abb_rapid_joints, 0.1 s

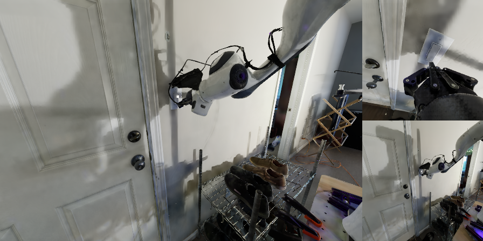R joints 28 -2 -7 -127 -122 151 -65, 645 204 401, 95 -7 -31, 3 -94 33, 0. Camera 142 553 476, 79 -55 -26, -57 -82 -4
MoveAbsJ [27.9,-2.0,-6.5,-127.4,-122.1,150.6,-65.2], vmax, fine, tool0;
g_MoveTo 0.3;

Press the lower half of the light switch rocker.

MoveAbsJ [27.6,0.5,-6.8,-124.4,-122.4,151.7,-65.1], vmax, fine, tool0;
g_MoveTo 0.0;
